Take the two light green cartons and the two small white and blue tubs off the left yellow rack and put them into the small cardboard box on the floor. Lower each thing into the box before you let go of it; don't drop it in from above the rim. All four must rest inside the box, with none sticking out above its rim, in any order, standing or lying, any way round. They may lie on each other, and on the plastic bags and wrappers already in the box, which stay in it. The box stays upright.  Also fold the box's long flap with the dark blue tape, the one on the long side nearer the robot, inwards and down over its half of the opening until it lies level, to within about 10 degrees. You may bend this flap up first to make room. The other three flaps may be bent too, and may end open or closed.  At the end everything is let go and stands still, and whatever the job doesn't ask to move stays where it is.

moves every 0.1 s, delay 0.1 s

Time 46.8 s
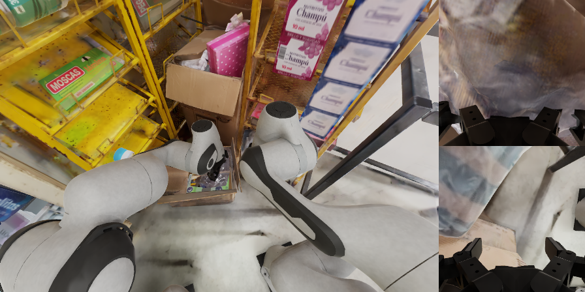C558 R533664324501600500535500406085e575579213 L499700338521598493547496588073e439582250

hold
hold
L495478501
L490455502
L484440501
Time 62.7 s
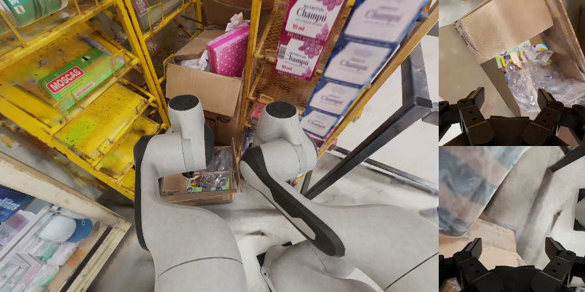C558 R533664324501600500535500406085e575579213 L476660324500600498547502588073e488578208

L502496480
L501496479
L503500472
L503500462
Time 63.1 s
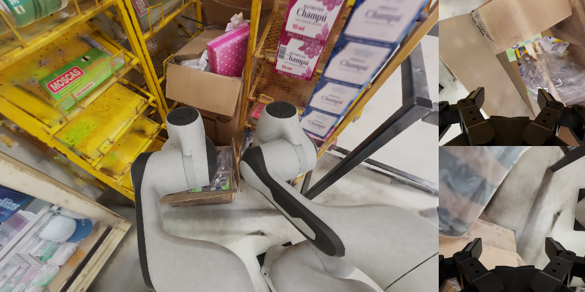C558 R533664324501600500535500406085e575579213 L476659313501600497546502589073e493582197

L504498476
L503510484
L501522485
L502524483
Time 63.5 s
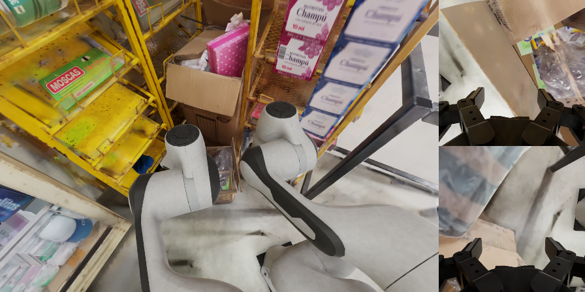C558 R533664324501600500535500406085e575579213 L476663303501600497546502589073e496586186

L503524495
L502528506
L500524509
L500503519
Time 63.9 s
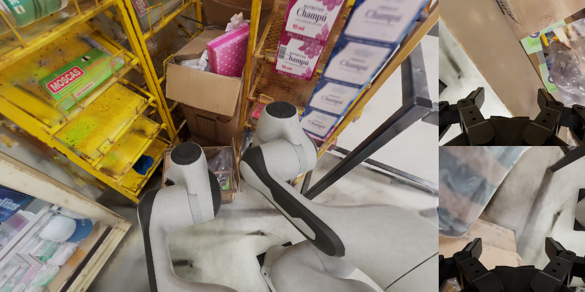C558 R533664324501600500535500406085e575579213 L477674300501600498546502589073e496587186

L501484530
L500487525
L498493524
L499493528
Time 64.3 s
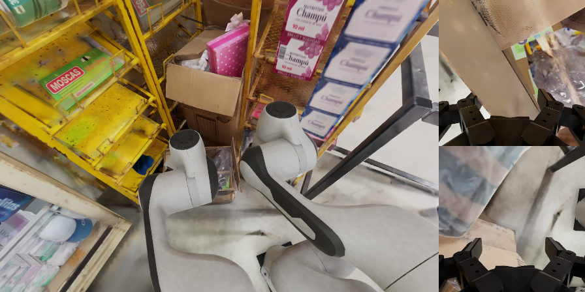C558 R533664324501600500535500406085e575579213 L476672310501600498547501588073e495583195

L501491526
L499496527
L499501530
L501501526
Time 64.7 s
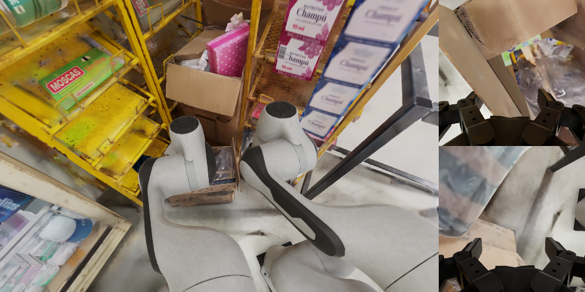C558 R533664324501600500535500406085e575579213 L476670320501600498547501588073e491580205

L499507524
L498514525
L501513523
L499513519
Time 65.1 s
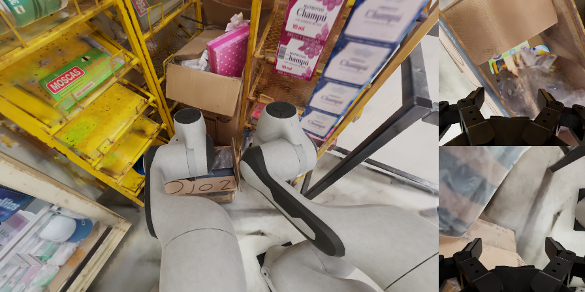C558 R533664324501600500535500406085e575579213 L475675330501600498547501588073e485577216

L499516516
L502520516
L500510510
L499507506
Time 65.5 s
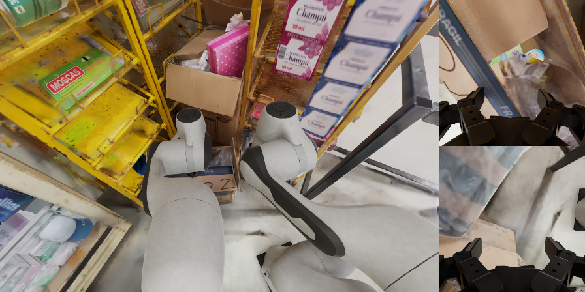C558 R533664324501600500535500406085e575579213 L475681336501600498547501588073e480576225

L501509504
L500512505
L500509504e495500507
L500507504e496500505
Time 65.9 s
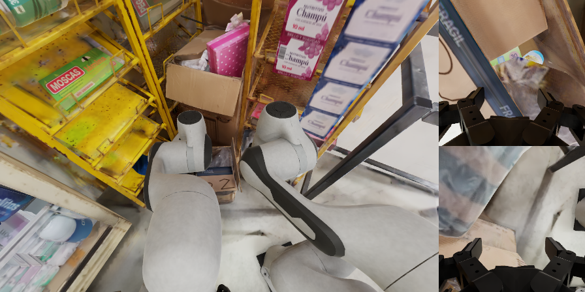C558 R533664324501600500535500406085e575579213 L475685337501600498547501588073e479576228

L500506503
L500507503
L500507503
L500506503
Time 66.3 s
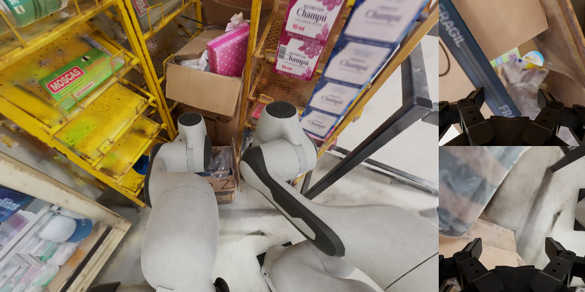C558 R533664324501600500535500406085e575579213 L475688338501600498547501588073e478576230

L500502502
L500501502
L500501502
L500501502
L500501502
L500501502
L500501502
L500501502
L500484496
L501468490
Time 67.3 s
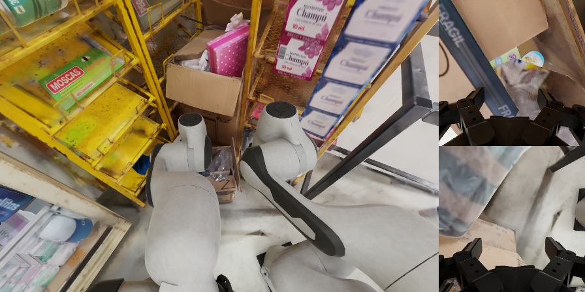C558 R533664324501600500535500406085e575579213 L475688338501600498547501588073e478577229

L502457484
L500458485
L501458486
L503459485
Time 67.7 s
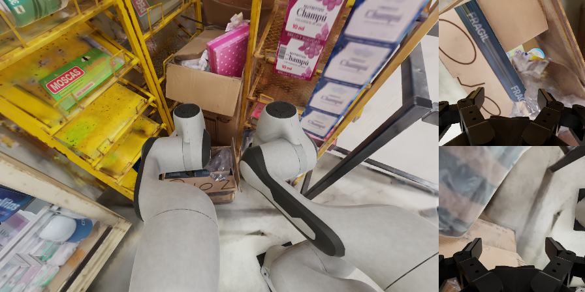C558 R533664324501600500535500406085e575579213 L475672333501600498547501588073e479575219

L500476491
L500492497
L501503501
L501500502
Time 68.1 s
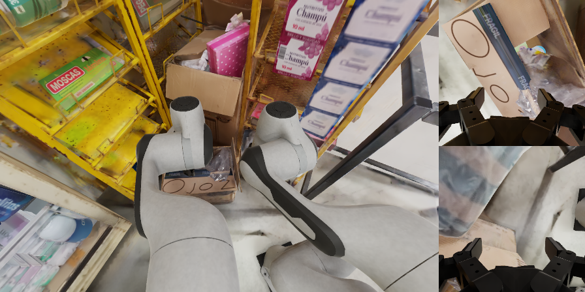C558 R533664324501600500535500406085e575579213 L475664330501600498547502588073e484576213

L501498502
hold
hold
hold
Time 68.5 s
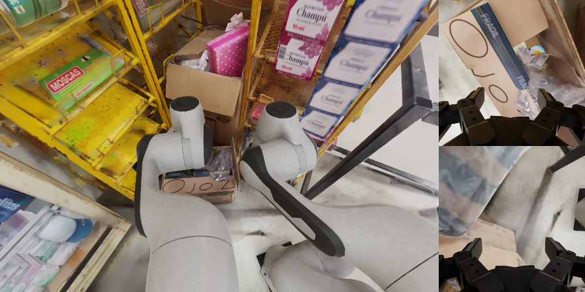C558 R533664324501600500535500406085e575579213 L475664330501600498547501588073e484576214

hold
hold
hold
hold
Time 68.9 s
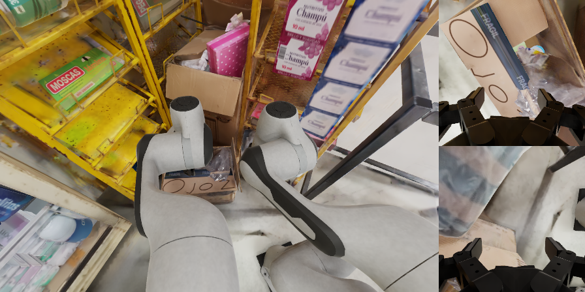C558 R533664324501600500535500406085e575579213 L475664330501600498547501588073e484576214

hold
hold
hold
hold
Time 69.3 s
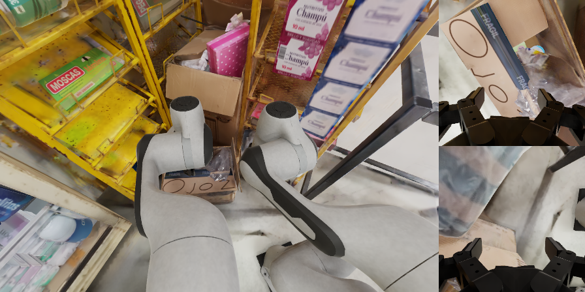C558 R533664324501600500535500406085e575579213 L475664330501600498547501588073e484576214

hold
hold
hold
hold
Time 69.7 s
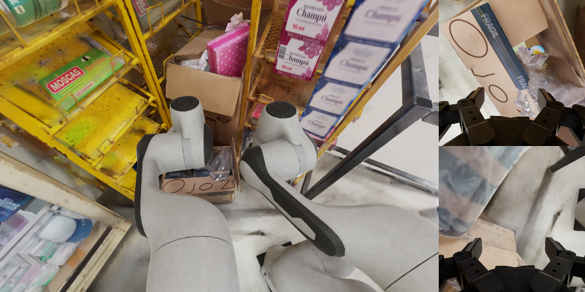C558 R533664324501600500535500406085e575579213 L476664330501600498547501588073e484576214

done
